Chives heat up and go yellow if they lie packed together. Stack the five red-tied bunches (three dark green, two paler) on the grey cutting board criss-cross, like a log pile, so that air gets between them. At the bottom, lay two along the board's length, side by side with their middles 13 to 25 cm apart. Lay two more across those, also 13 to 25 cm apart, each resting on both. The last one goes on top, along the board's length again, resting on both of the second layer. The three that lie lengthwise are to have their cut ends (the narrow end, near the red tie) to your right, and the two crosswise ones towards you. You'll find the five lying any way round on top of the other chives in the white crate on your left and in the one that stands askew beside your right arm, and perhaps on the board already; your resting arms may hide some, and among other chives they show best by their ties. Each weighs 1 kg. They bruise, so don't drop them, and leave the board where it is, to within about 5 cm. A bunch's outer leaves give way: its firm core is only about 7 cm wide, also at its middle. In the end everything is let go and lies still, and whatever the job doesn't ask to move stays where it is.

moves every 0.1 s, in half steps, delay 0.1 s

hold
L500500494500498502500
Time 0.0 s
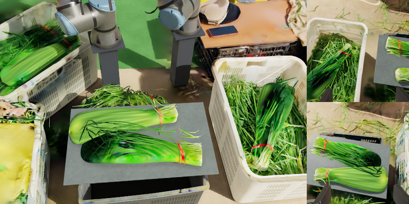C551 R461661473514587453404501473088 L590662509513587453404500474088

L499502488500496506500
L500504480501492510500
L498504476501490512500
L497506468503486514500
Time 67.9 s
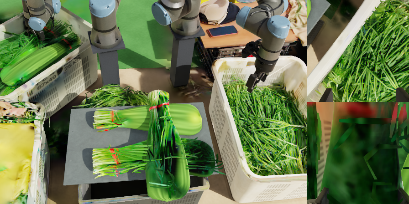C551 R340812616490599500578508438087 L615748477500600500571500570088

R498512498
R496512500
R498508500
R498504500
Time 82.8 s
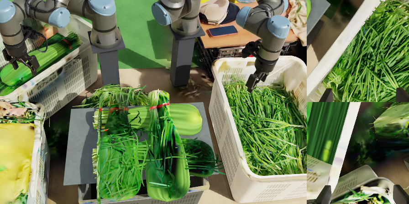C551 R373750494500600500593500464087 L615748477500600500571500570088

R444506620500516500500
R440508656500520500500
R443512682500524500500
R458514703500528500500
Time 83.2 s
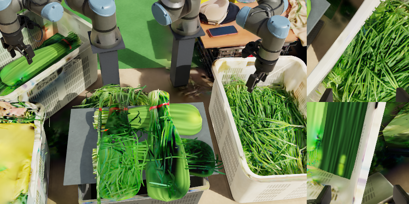C551 R362752521500600500588500453087 L615748477500600500571500570088

R477516711500528500500
R497516712500528500500
R518516702500526500500
R535516685500526500500
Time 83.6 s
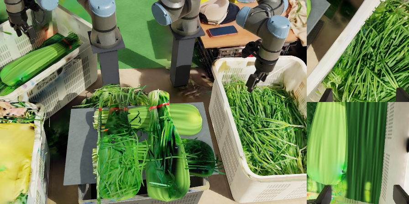C551 R359755554500600501580500440087 L615748477500600500571500570088

R545514660500524500500
R548514630500520500500
R543510596500514500500
R529508559500508500500
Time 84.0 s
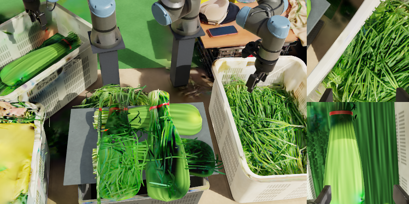C551 R368757584500600501570500429087 L615748477500600500571500570088

R512502525
R502500504
hold
hold
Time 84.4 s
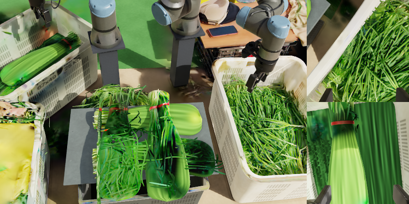C551 R370758587501600501569500427087 L615748477500600500571500570088

hold
R496508502
R485528507
R473558516
R466588525
R469610536
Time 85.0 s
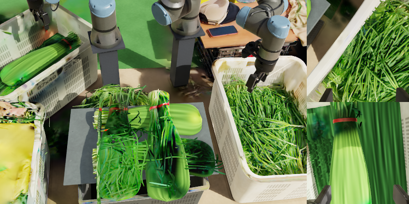C551 R366764589500600501569500428087 L615748477500600500571500570088

R477624540500502500500
R491624543
R501616538
R509594533
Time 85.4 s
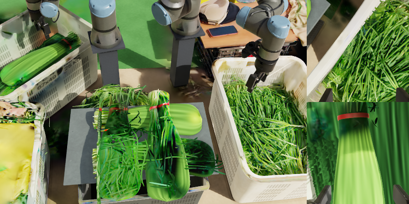C551 R362785596500600500568501427087 L615748477500600500571500570088

R510562521
R507528511
R504506502
hold
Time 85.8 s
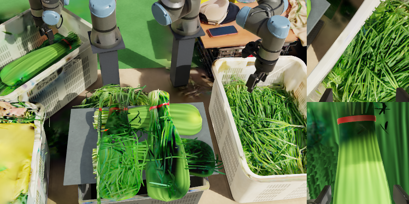C551 R363795599500600501568500427087 L615748477500600500571500570088

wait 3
R500512500
R496522498
R496532496498500502500
R494532496
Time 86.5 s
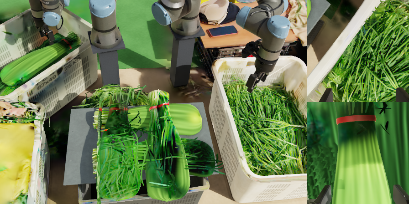C551 R363797599500600500568500427087 L615748477500600500571500570088

R496532496
R496532496498500500500
R494530496
R494532494498498502500
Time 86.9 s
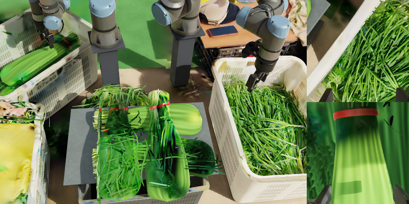C551 R363804598499600499568500427087 L615748477500600500571500570088

R494532496
R494532496498498502500
R494530496
R494530496
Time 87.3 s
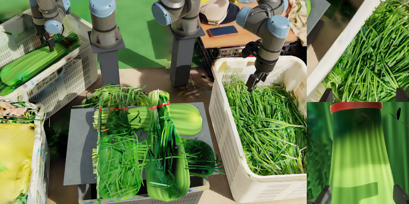C551 R362809597498600498569500428087 L615748477500600500571500570088

R498524496
R498518498
R500514498
R498514500
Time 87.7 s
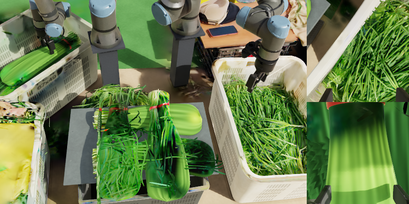C551 R361813597498600498569500428087 L615748477500600500571500570088

R498514500
R498512500
R500514500
R500514500
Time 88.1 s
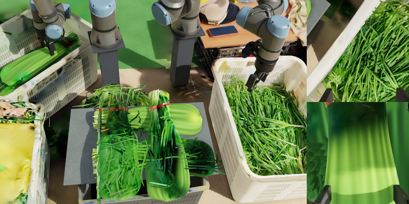C551 R361815597498600498569500428087 L615748477500600500571500570088

R500514500
R500512500
R500512498
R498514498
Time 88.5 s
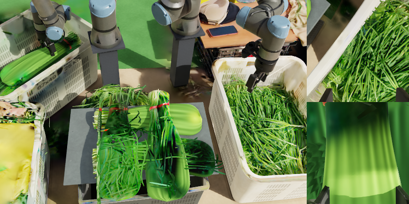C551 R361817597498600498569500428087 L615748477500600500571500570088

R498514498
R498514500
R500512500
R500514500
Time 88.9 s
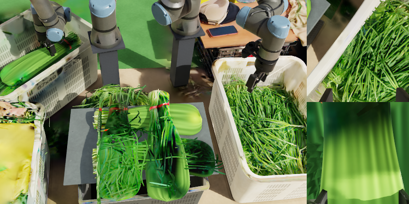C551 R361819597498600498569500428087 L615748477500600500571500570088

R500508500
R500506500
R498498500498500500460
R500496500498500500460
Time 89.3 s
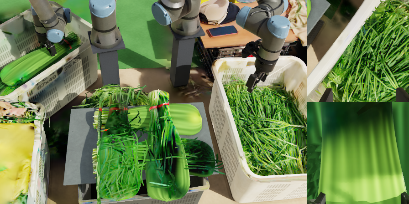C551 R361820596498600497569499428086 L615748477500600500571500570088

R500492500498500500460
R500492498500500500460
R500494500500500500460
R500498500500500500460
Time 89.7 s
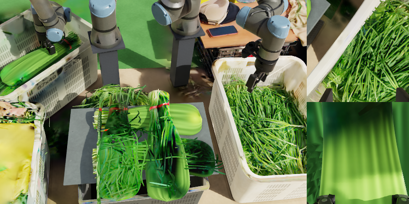C551 R361819596498600497569499427065 L615748477500600500571500570088

R494492498500500500460
R489486491500500500460
R483480487
R483482487
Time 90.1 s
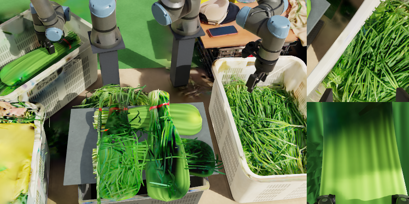C551 R361818596499600497569498427064 L615748477500600500571500570088

R485482489
R485482489
R485480487
R483480487
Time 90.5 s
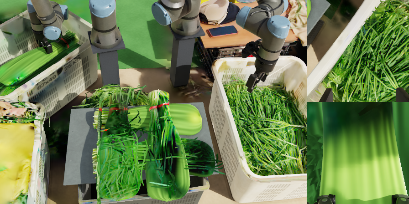C551 R358814593499600497569498427064 L615748477500600500571500570088

R487486493
R492494497
hold
hold
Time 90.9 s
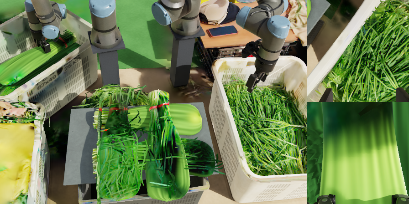C551 R357813592499600497569498427065 L615748477500600500571500570088

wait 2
R496494500
R492482499
R486462499
R478440498
R474420498
R476404498502500500490
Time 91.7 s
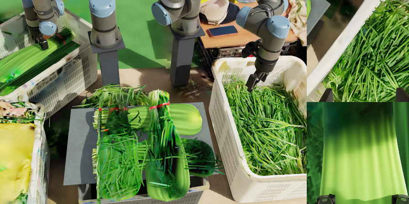C551 R354804592499600497569498427065 L615748477500600500571500570088

R480390498
R488380499
R498372500502500500490
R510370501
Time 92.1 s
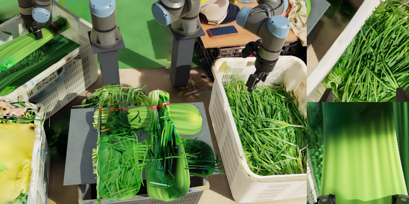C551 R352786592499600498569499427065 L615748477500600500571500570088

R520368502
R530374502502500500490
R538382503
R542394503
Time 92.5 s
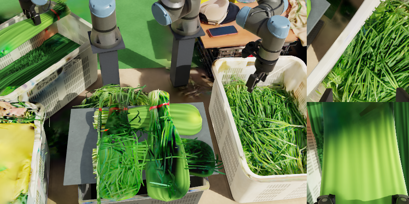C551 R357761592500600499569500427065 L615748477500600500571500570088

R542410503502500500490
R540426503
R532446503
R520466502
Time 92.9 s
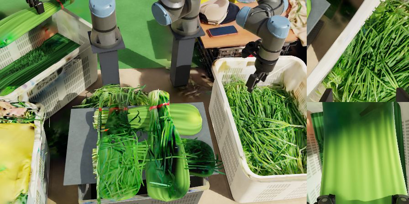C551 R364748593500600500569500427065 L615748477500600500571500570088

R508484501
R500494500
hold
hold
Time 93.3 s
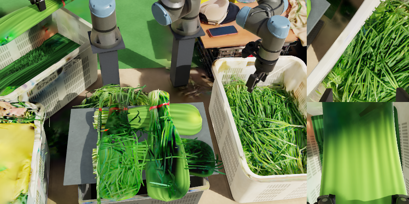C551 R366745593500600500569500427064 L615748477500600500571500570088

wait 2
R498500496500498500490
R491500483500492500490
R479500462500486500490
R469500439500476500490
R460500417500470500490
R458500394500462500490
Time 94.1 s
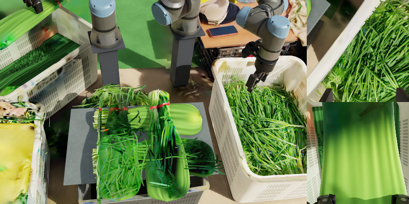C551 R362745586500600500576500435064 L615748477500600500571500570088

R456500370500456500490
R462500349500448500490
R470502327500444500490
R485504310500440500490
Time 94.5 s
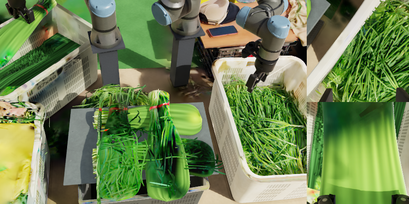C551 R354745558500600500593500463064 L615748477500600500571500570088

R502506292500436500490
R524508279500432500490
R548510269500430500490
R577512265500428500490
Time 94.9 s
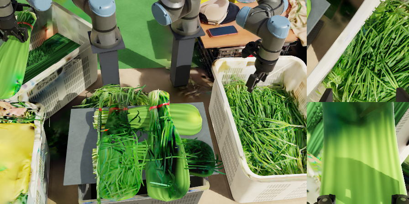C551 R357746519500600500600500503064 L615748477500600500571500570088

R607512266500426500490
R634514272500424500490
R662516284500424500490
R686520300500424500490
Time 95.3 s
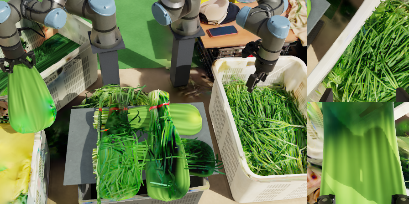C551 R376748483499600500590500543064 L615748477500600500571500570088

R709522320500426500490
R725522343500428500490
R735522370500430500490
R741524395500432498490
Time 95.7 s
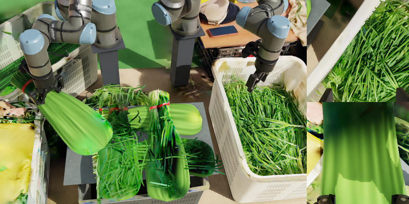C551 R413752452499600500562500579064 L615748477500600500571500570088

R739524423500436498490
R733524446500440500490
R719522469500446500490
R700522486500450500490
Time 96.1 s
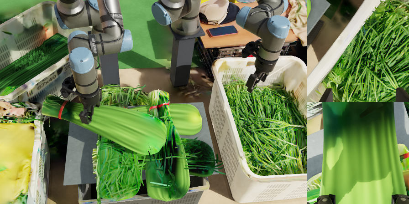C551 R461756437499600500522500597064 L615748477500600500571500570088

R679520500500456500490
R654518510500462500490
R623514514500472500490
R589510511500480500490
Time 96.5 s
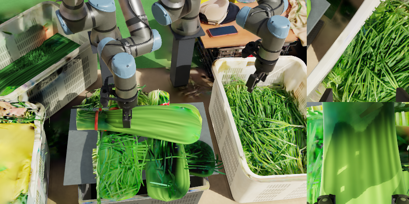C551 R490759438500600500498500600064 L615748477500600500571500570088

R556506508500488500490
R524502504500494500490
R506502500
hold
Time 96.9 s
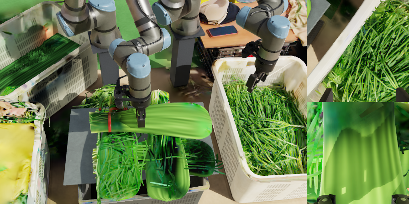C551 R496760439500600500493500600064 L615748477500600500571500570088

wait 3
R500508500
R500514500
R500520502
R498514502
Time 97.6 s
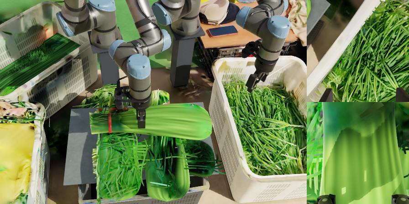C551 R497761439500600500493500600064 L615748477500600500571500570088

R498512502
R500510502
R500514502
R498514502
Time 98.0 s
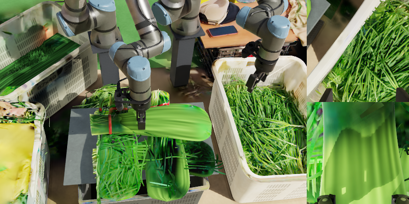C551 R497763439500600500493500600064 L615748477500600500571500570088

R498514502
R498512502
R498510502
R500508502
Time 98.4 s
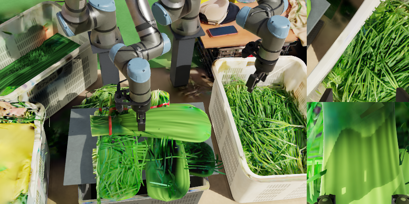C551 R497766439500600500493500600064 L615748477500600500571500570088

R500508502
R498508502
R498506502
R498506502
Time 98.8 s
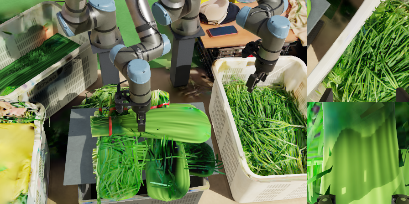C551 R497767439500600500493500600064 L615748477500600500571500570088

R498506502
R498508502
R498508502
R500506502
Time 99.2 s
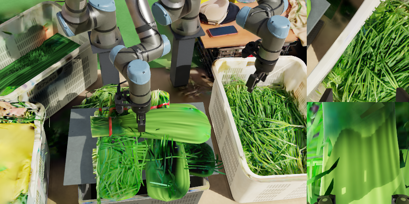C551 R497768439500600500493500600064 L615748477500600500571500570088

R498506502
R498506502
R498508502
R498508502
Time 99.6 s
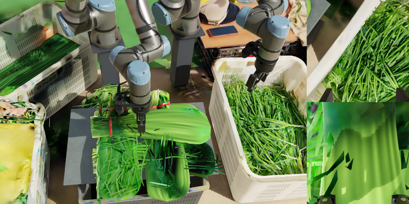C551 R497768439500600500492500600064 L615748477500600500571500570088

R498506502
R498506502500500500524
R498506502500500500524
R498506502500500500524
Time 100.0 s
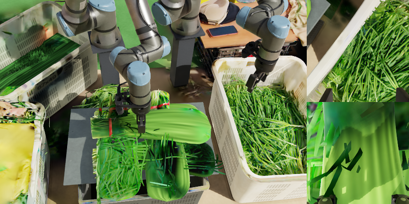C551 R497769439500600499492501600071 L615748477500600500571500570088

R498504502502500500517
R498504504
R498504504
R498502502
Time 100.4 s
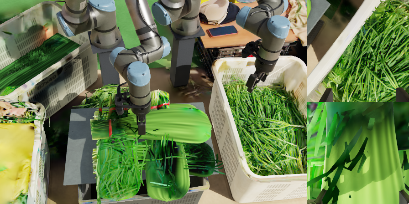C551 R497769439500600500492500600088 L615748477500600500571500570088

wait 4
R500484500
R500438500
R500378502
R495330510
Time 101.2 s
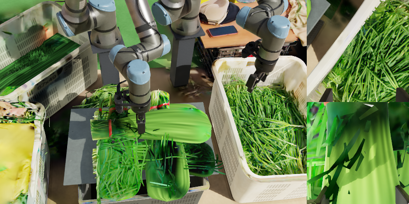C551 R496761440500600501492499600088 L615748477500600500571500570088

R488316521
R484334529
R486384523
R493444513
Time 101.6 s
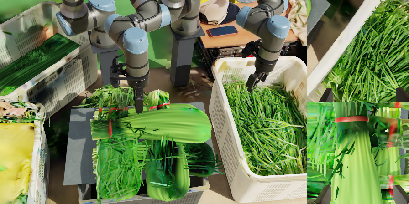C551 R494734443500600500493500600088 L615748477500600500571500570088

R500484504
hold
hold
hold
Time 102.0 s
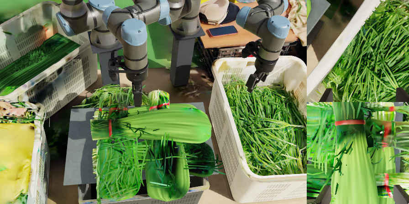C551 R493730444500600500493500600088 L615748477500600500571500570088

hold
hold
hold
hold
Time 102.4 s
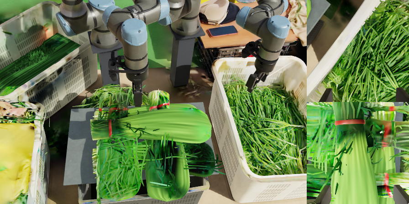C551 R494730444500600500492500600088 L615748477500600500571500570088

hold
hold
hold
hold
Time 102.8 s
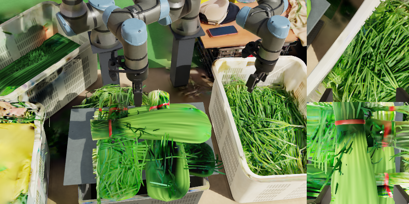C551 R494730444500600500492500600088 L615748477500600500571500570088

hold
hold
hold
hold
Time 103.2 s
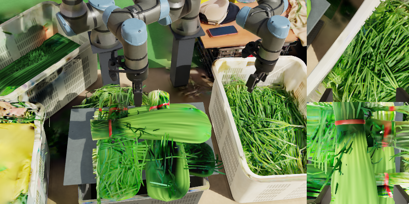C551 R494730444500600500492500600088 L615748477500600500571500570088

done
